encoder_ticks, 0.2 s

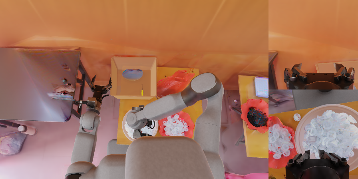R joints 26 77 -95 114 -15 -25 -73, 281 -58 143, 12 -24 -96, 16 96 -22, 23. L joints 76 -73 -27 -116 -17 23 -2, 539 207 279, 96 -15 -26, -15 -99 1, 88. Camera 80 26 1328, 34 0 -94, -1 -100 0
2348,2919,969,3344,1875,1768,1214,23,2914,1216,1742,730,1853,2307,2028,88

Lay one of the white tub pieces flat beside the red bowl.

2333,2924,955,3350,1862,1748,1218,23,2914,1216,1742,730,1853,2307,2028,88
